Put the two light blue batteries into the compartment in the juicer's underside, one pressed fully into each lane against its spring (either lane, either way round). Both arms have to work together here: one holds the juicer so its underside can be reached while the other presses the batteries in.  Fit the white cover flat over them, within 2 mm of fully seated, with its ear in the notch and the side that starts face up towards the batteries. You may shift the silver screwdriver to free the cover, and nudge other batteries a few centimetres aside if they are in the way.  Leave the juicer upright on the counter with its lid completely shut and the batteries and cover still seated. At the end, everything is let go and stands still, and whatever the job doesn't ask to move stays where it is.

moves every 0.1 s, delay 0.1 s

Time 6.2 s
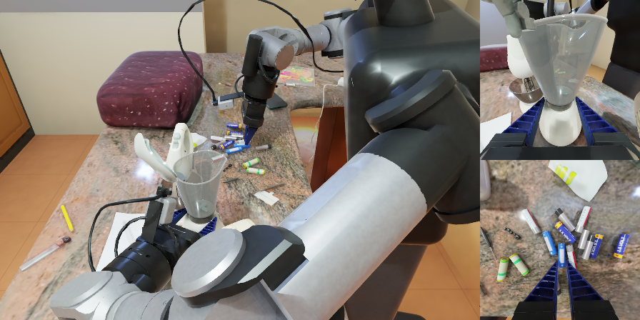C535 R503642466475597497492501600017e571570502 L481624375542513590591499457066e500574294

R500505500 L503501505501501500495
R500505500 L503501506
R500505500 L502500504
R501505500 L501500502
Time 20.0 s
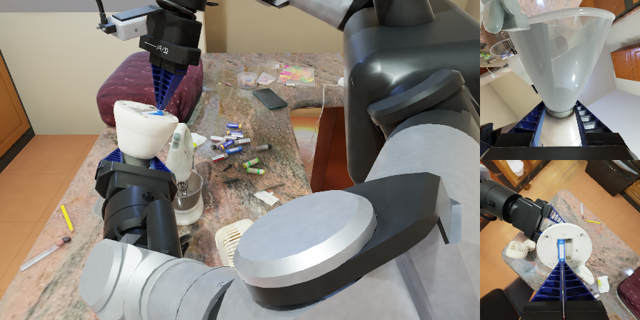C535 R465569380473592473428499570004e514522447 L453586374471511595411459478054e515544272

R498507498
R498507498
R499505499
R499503500
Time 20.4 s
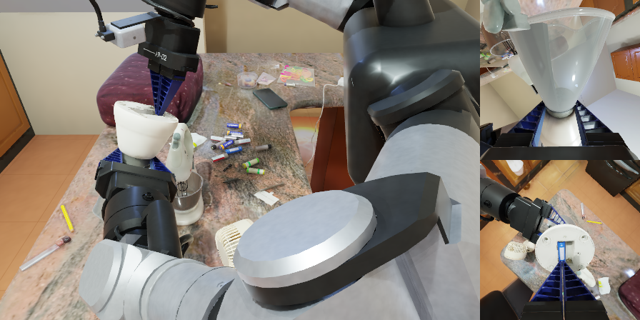C535 R464571379473592473428499570004e514522447 L453586374471511595411459478054e515544272

R500502500
R500502500
R500502500
R500502500
R500502500
R500502500
R504491505
R509479510
R516482526501502499505
R522492537502503498505 L499504498
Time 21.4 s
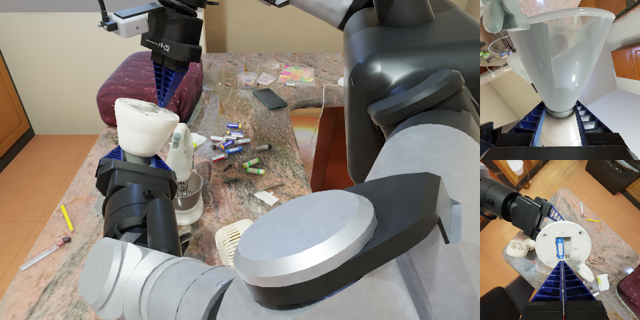C535 R466567383474593474429500570004e515521450 L453585374472510595411459478054e515544272

R526505551503505496511 L499503498
R528511556503506495509 L500502499500500499490
R528517559504506495512 L502499499501503496490
R528518557504506495508 L505497500503507495490
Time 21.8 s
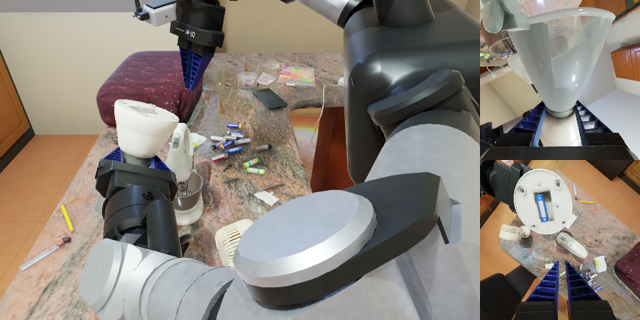C535 R476569403477595479435501576016e521522466 L454585374473510596411461479054e515544272

R525525554503506495512 L505494501504508495490
R522530551503506495508 L505495501503508495490
R519537545503506495505e527508531 L505494501503508495490
R516540541503506495500e524507526 L505495501504508495490
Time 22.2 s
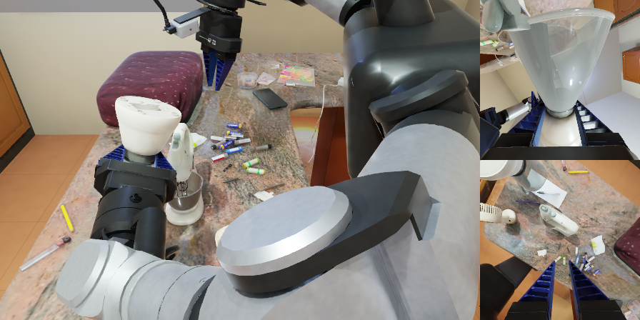C535 R485579425482597485442502582029e531526482 L456583374484507599406469487054e512545274

R513546538504506494500 L505495500504508495490
R510550535504506495500 L504495500503508495490
R509555533503506495500 L504495500503508495490
R508558532503506494500 L505495501503508495490
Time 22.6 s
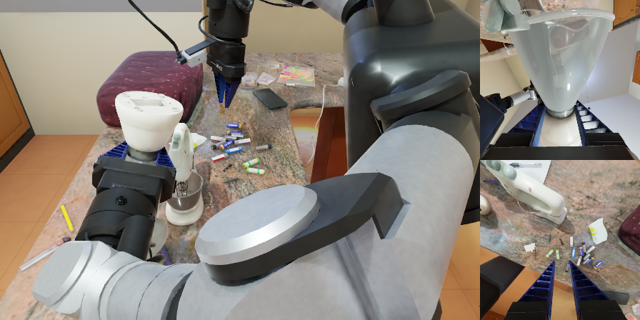C535 R489598440487599491450501587029e538531491 L459581375497502600403476498054e508547277

R507560530503506494500 L503497501502505496490
R506559530503507494500 L501498500501503498490
R506560531503507494500
R506560530503507495500e502532504
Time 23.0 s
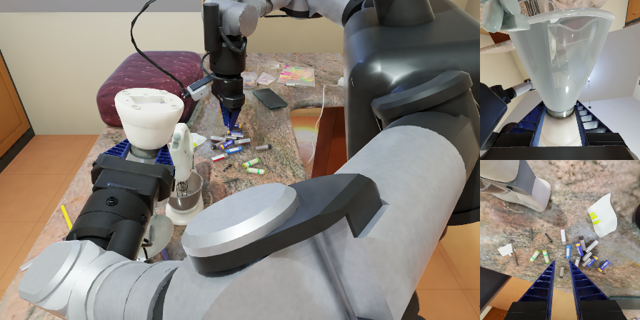C535 R491623453494600497458501591029e540540494 L460580375504500600402481504054e506549279

R505535518501504497500e502522503
R503510505
R497498500
hold
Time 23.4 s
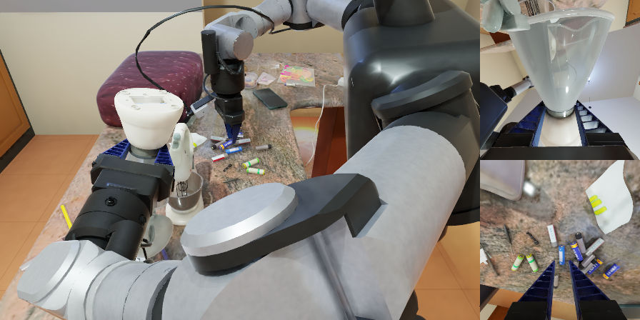C535 R493635459497600498462501592029e541547495 L460580375504500600402481504054e506549280

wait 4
R500502500
R500505500
R499506500
R500507500500500499492
R499507500500500499492
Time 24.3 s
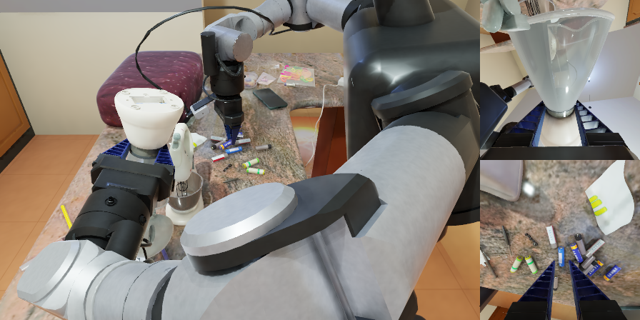C535 R492636459497600498462501593028e541548495 L460580375504500600402481504054e506549280

R499507500500500500495
R500506500501500500495
R500507500501500500495
R500507500
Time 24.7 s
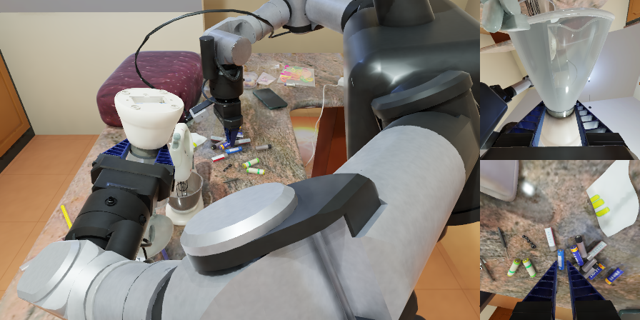C535 R492639459498600499462500593020e540549495 L460580375504500600402481504054e506549280

R500507500
R500507500
R500506500
R501506500
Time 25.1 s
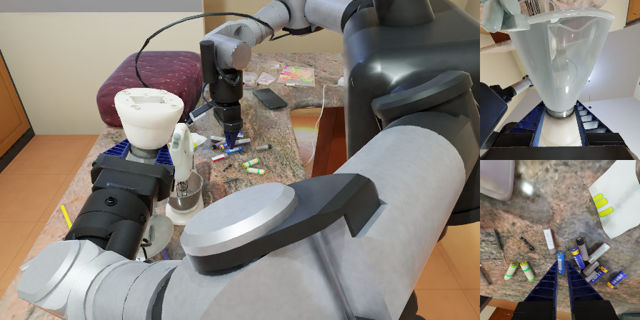C535 R492641459497600499462500593018e540551494 L460580375504500600402481504054e506549280

R501507499
R501507499
R500506500
R500505500
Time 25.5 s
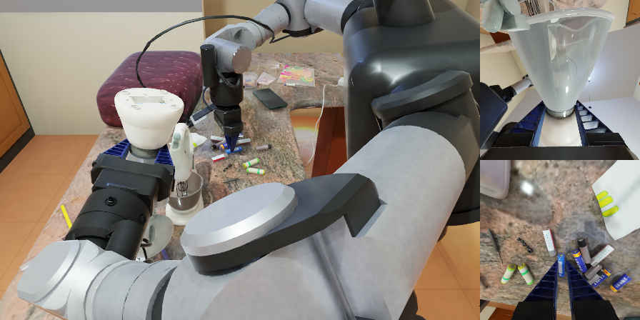C535 R492643459497600499462500593018e540552494 L460580375504500600402481504054e506549280

R500504500
R500504500
R500504500
R501504500
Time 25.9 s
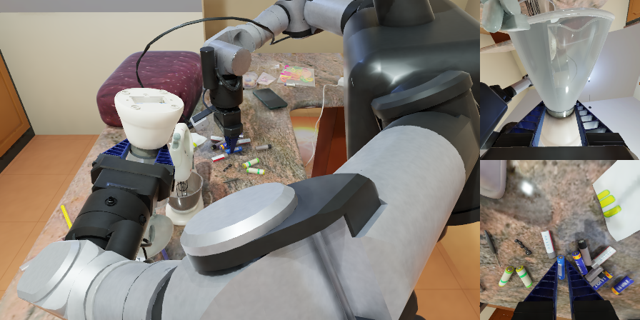C535 R492645459497600499462500593018e539552494 L460580375504500600402481504054e506549280

R500500500
hold
R500499500
hold
R500499500500500500491
R500500500500500500491
R500500500500500500495
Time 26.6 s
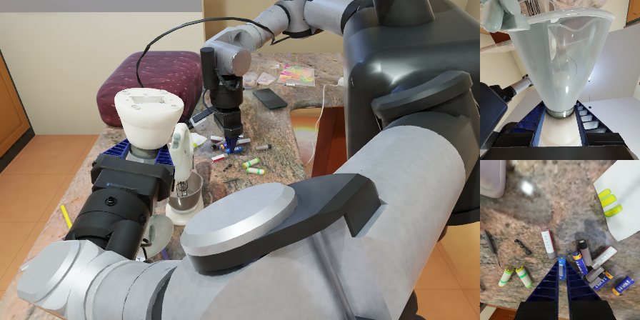C535 R492645459498600499462500593014e539552494 L460580375504500600402481504054e506549280

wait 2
R500485500500500500504
R500471499
R496456494499499504500
R497450489498499505500
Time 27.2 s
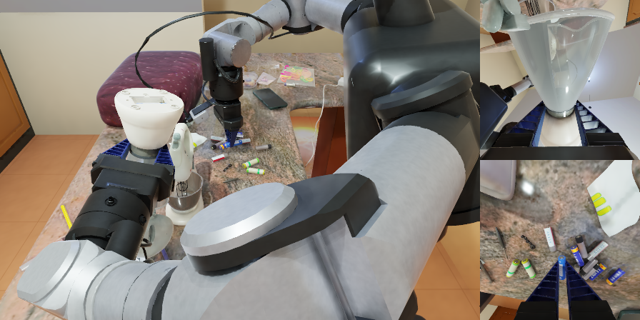C535 R492637458497600498463501593013e540548495 L460580375504500600402481504054e506549280

R496441483497498508500
R495436478496498510500
R494433477495498511500e511480503
R494433478495498510500e508483501
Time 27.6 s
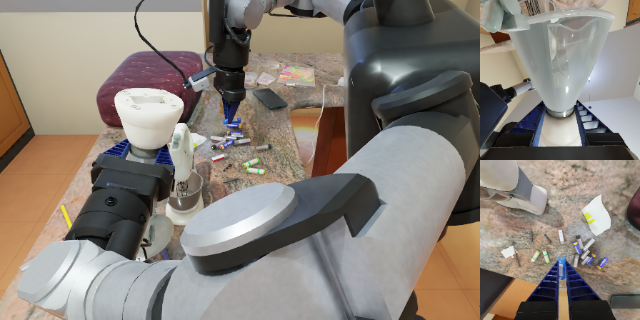C535 R491613451487599493461501592013e545538496 L460580375504500600402481504054e506549280

R494435477495498510500
R493435476496498511500
R491439472496498511500
R489443469496498511500
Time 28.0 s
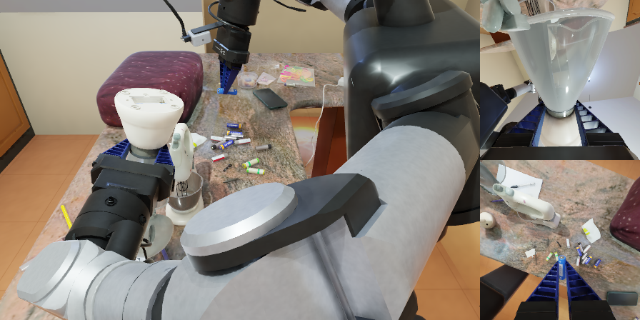C535 R488587442474595486459502591013e546531495 L460580375504500600402481504054e506549280

R485450464495499510500
R482454461495499510500
R479461456496498510500
R476464452496498510500
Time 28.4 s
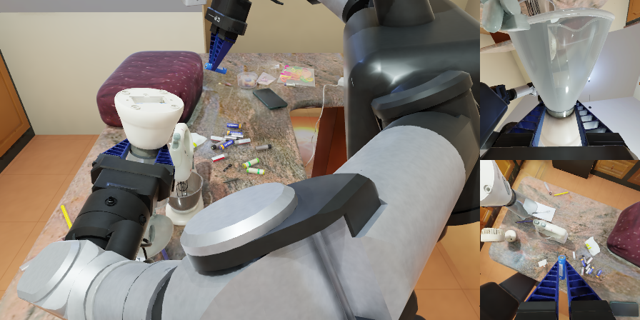C535 R482567427461590479457502590013e539525489 L460580375504500600402481504054e506549280

R473471447495498509500
R470475444495499509500
R470479442496499509500
R469479441496498509500
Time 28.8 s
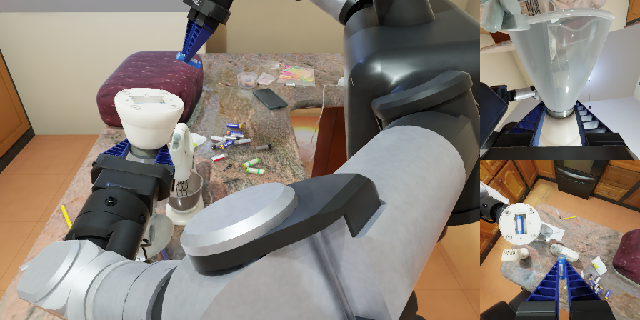C535 R471555405449582473455502589013e528520475 L460580375504500600402481504054e506549280

R472482443496499508500
R476485446496499508500
R491496456498499505500e482507467
R504506466e485511473
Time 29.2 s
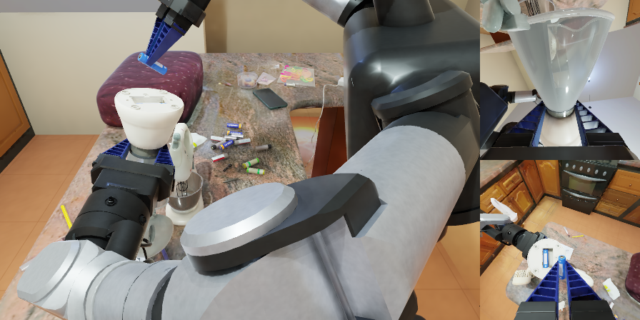C535 R461549382441574468453501588013e520517460 L460580375504500600402481504054e506549280

R507507481
R502503494
R500500500
hold
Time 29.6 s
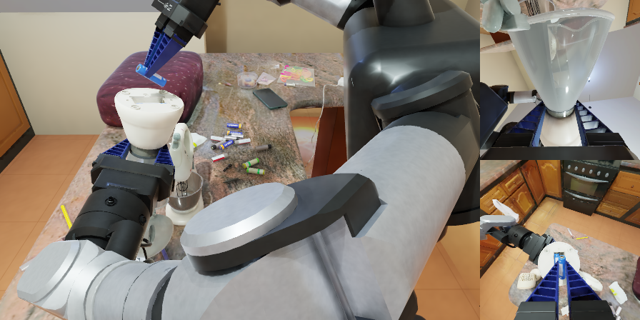C535 R462550375441574468453501588013e517520454 L460580375504500600402481504054e506549280

hold
R498502499
R496504499
R496505498
R496505498
R495505498e495510497
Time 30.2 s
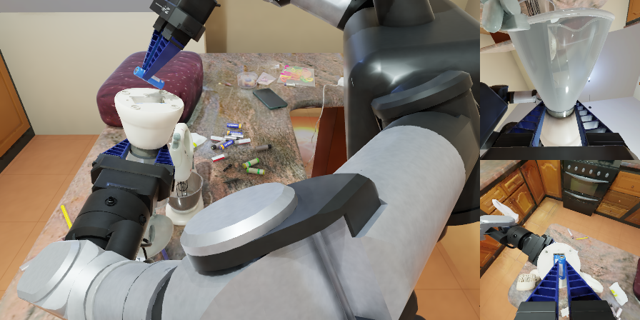C535 R461551375440573468453501588013e516520453 L460580375504500600402481504054e506549280

R495505498499500500500e495511497
R496505498
R496505498
R496505497
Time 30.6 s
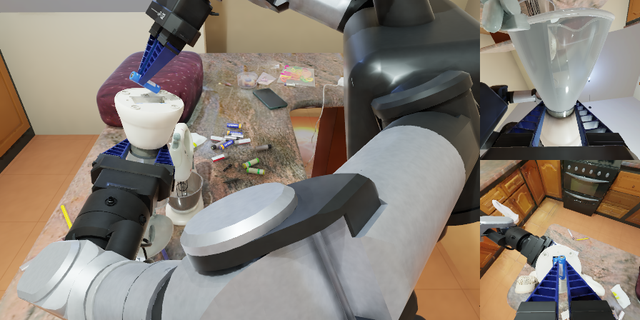C535 R459553374440573467453501588013e515523452 L460580375504500600402481504054e506549280

R497506498
R498507499
R498506500
R500506499
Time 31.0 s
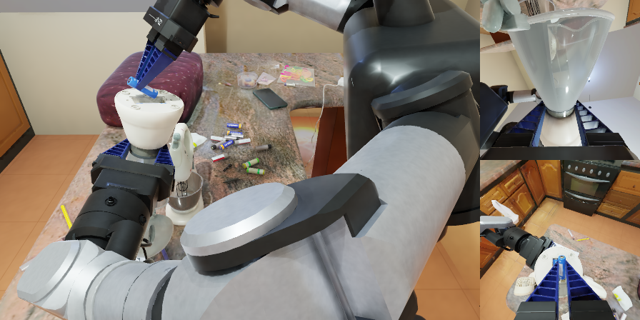C535 R458555374440573467453501588013e514525452 L460580375504500600402481504054e506549280

R500507499
R501507500
R501507500
R500506500
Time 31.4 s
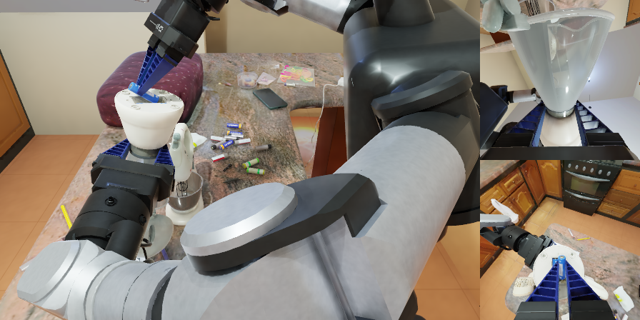C535 R458557374440573467453501588013e514526453 L460580375504500600402481504054e506549280

R500506501
R501504500e498506500
R501503500e498505499
R501502500499500499514
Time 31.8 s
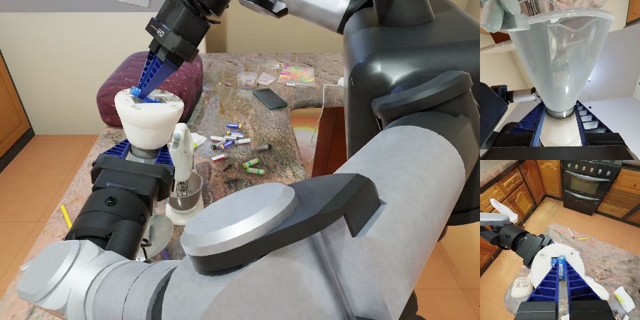C535 R458559374440573467453501588013e514527453 L460580375504500600402481504054e506549280

R501501500500501499508
R499499499501501499505
R496498498501500498500
R496498499
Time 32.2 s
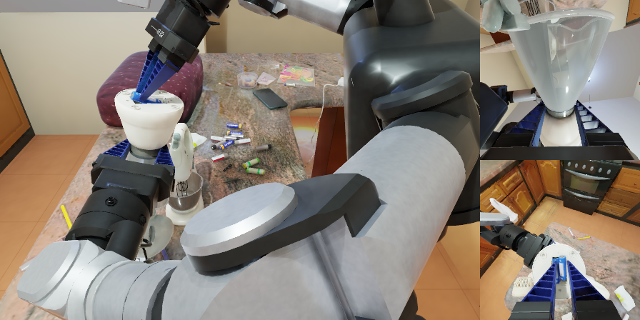C535 R458559373441574468453501588022e513527452 L460580375504500600402481504054e506549280

R496497499501500498500
R496496498502500497500
R496497498
R496497499501501498500
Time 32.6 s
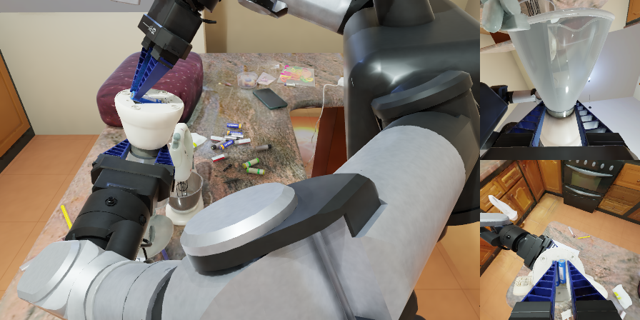C535 R457558373443576469453501588022e513526449 L460580375504500600402481504054e506549280

R496497498501500497500
R496497498
R496497499501501498500
R497497498501500497500
